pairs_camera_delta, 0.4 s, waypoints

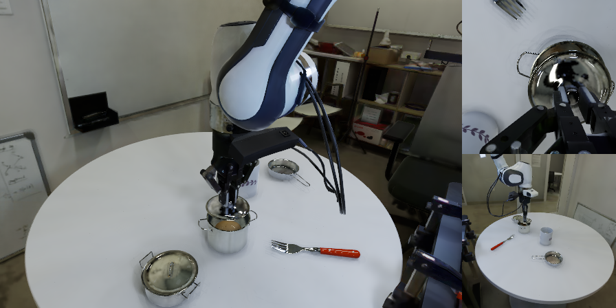R -6 95 635, -5 89 46, -79 25 -56, 18. Camera 488, 5 -89 -46

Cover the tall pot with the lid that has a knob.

position x=+2 y=+10 z=+0 rotation rx=+0.1 ry=-0.2 rz=+0.2 grip=-18
